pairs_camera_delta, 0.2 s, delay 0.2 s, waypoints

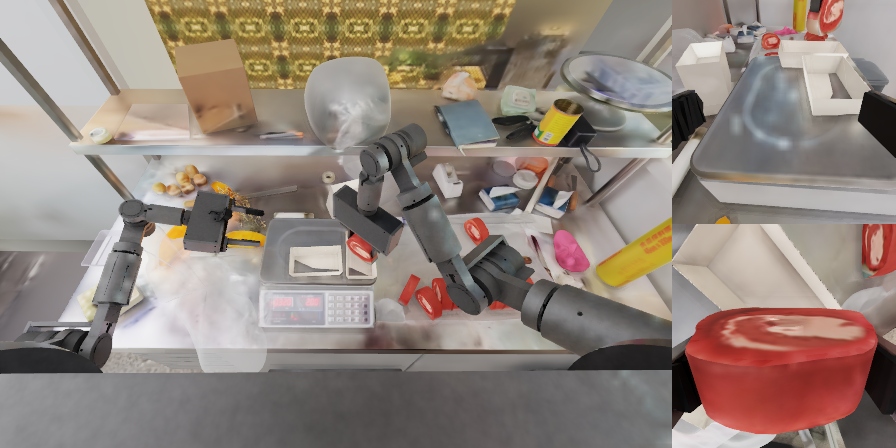R 67 63 757, 0 58 81, 73 55 -40, 65. L -218 10 801, 95 14 28, 5 81 -59, 96. Base. Camera 851, 0 -58 -81

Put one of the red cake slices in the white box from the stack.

R: position x=-90 y=-5 z=+18 rotation rx=+0.2 ry=-19.6 rz=-27.2 grip=-1 | L: position x=+0 y=+0 z=+0 rotation rx=+0.3 ry=+0.2 rz=+0.2 | base forward=+0 left=+0 turn_left=+0.0
